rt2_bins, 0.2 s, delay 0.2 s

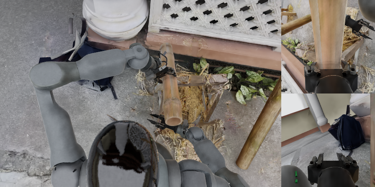R 339 -86 273, 36 92 -17, 85 -40 -36, 45. L 484 -172 544, 8 -59 -80, -23 77 -59, 76. Camera 28 -25 1428, 38 1 -92, 5 -100 1

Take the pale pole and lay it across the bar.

0 122 135 107 116 140 132 140 134 114 120 137 107 119 160
